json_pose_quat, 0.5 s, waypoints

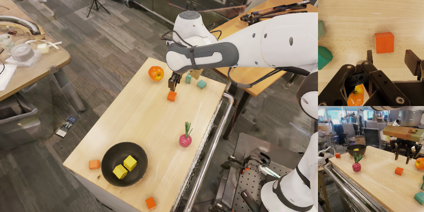R 565 -208 92, 6 2 -100, -2 100 2, 54. Camera 345 392 815, 26 -52 -81, -89 -45 0
{"arm": {"position": [0.565, -0.208, 0.092], "rotation": [0.032, -0.009, 0.999, 0.011], "gripper": 0.054}}

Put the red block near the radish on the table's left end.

{"arm": {"position": [0.573, -0.202, 0.086], "rotation": [0.003, -0.038, 0.999, 0.000], "gripper": 0.055}}
